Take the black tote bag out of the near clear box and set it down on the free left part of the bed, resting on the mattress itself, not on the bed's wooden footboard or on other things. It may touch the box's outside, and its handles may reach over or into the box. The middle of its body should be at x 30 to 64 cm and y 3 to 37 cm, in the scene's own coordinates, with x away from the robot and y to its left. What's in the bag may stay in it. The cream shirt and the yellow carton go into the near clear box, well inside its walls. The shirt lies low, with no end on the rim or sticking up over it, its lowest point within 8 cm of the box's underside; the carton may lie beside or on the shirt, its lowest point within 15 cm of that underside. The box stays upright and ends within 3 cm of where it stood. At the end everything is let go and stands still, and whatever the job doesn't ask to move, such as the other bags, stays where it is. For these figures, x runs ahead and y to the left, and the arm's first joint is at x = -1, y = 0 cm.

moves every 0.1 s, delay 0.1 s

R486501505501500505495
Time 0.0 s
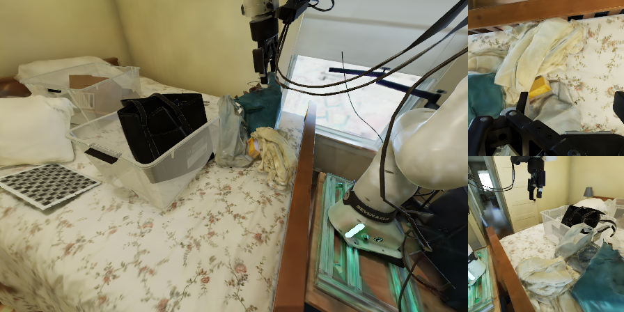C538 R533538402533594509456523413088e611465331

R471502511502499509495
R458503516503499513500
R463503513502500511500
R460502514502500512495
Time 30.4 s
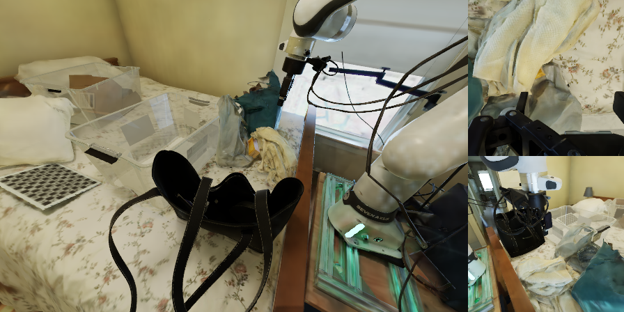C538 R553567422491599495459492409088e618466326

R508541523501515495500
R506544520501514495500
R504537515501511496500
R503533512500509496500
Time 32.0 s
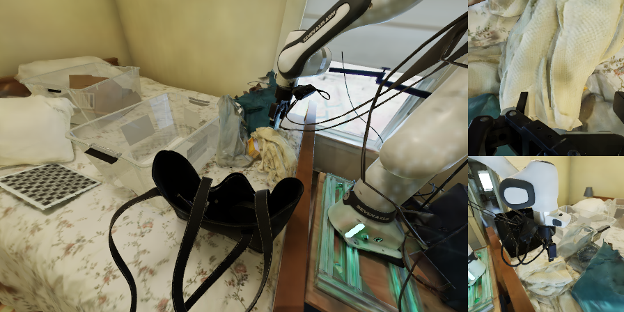C538 R556593432499600500435499424088e607467343

R502503503
R502502503
R502502503
R502502503
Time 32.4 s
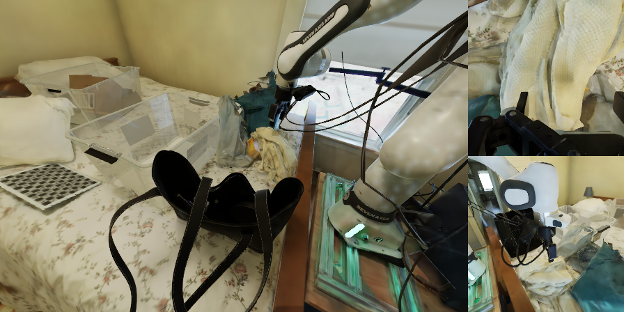C538 R556594432500600500434500425088e606467344

R501502503
R500501502
R499500502
R499499502
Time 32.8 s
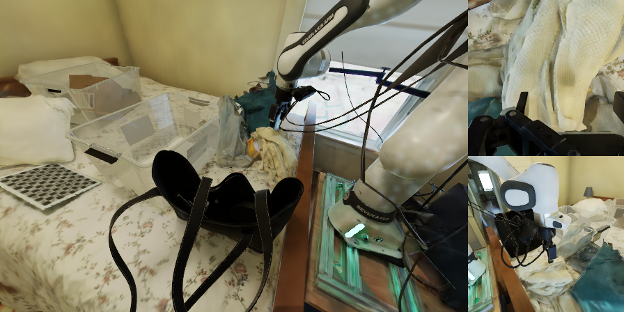C538 R557595433501600500434500425088e606467344

hold
hold
hold
hold
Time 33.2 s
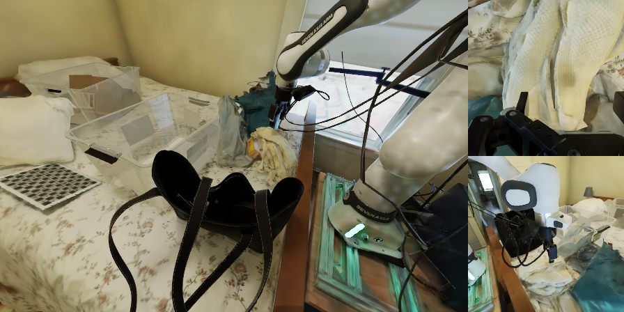C538 R556595433500600500434500425088e605467345

hold
R498515500
R495529502
R493541503
R493539503
R495537501
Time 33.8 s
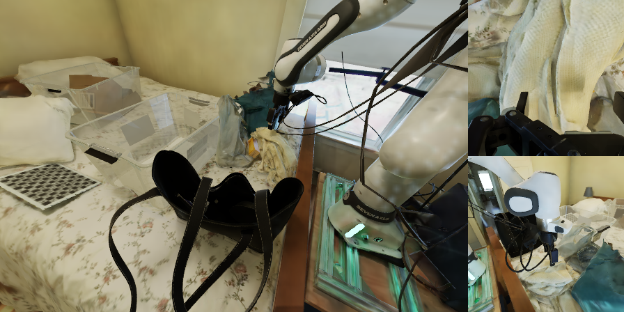C538 R556601434501600500434501425088e603468349

R496531500
R496525500
R497521499
R497517499
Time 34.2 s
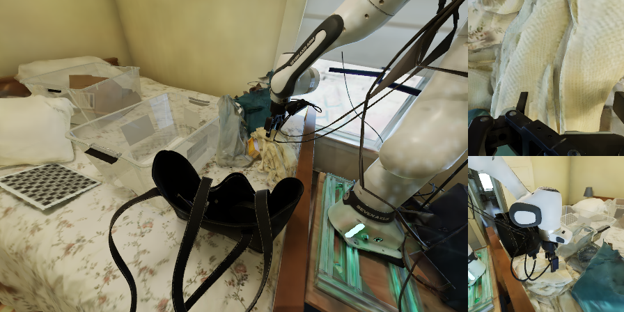C538 R555611435502600499434501425088e599470356

R497513499
R497511499
R497510498
R497510498
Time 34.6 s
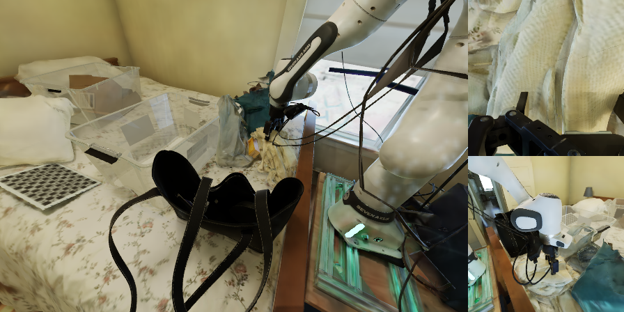C538 R555615435502600500434501425088e597472359

R497510498
R498508498
R498505498
R498502499
